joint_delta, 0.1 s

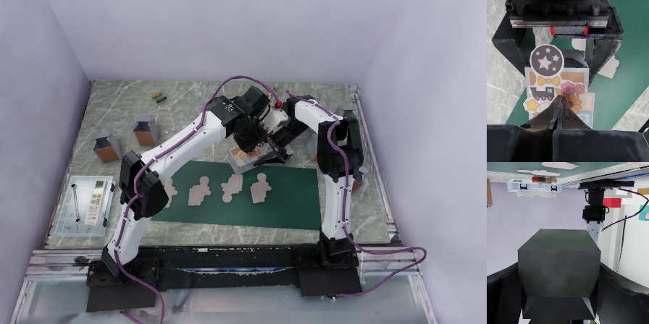R joints 10 126 93 -79 -53 65, 314 -94 130, -35 75 -56, -91 -42 1, 63. L joints -50 123 124 -61 8 13, 306 -87 192, 21 -47 -86, -91 -42 0, 0. Camera -160 24 952, 48 -9 -87, -8 -100 6

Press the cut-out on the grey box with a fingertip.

R500499502507512497489 L492570668406496492500
